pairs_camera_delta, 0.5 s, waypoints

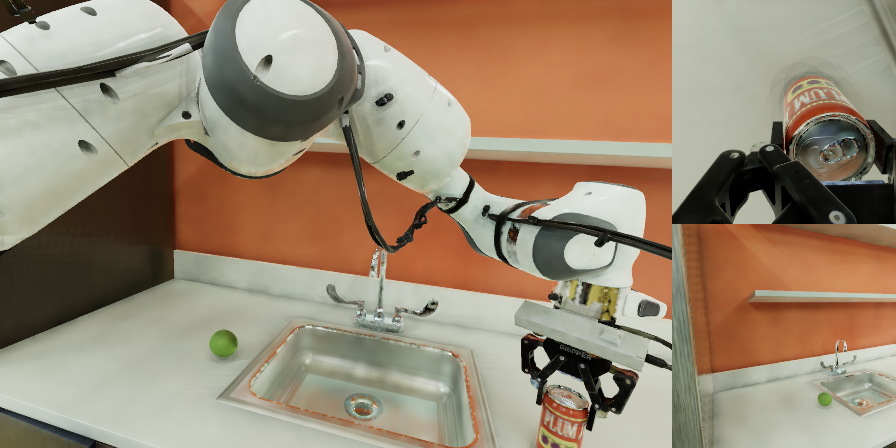R 351 287 504, -5 98 17, -67 -16 72, 58. Camera 427, 6 -98 -17

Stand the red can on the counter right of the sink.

position x=+0 y=-1 z=-1 rotation rx=+0.0 ry=-0.7 rz=+0.3 grip=+26
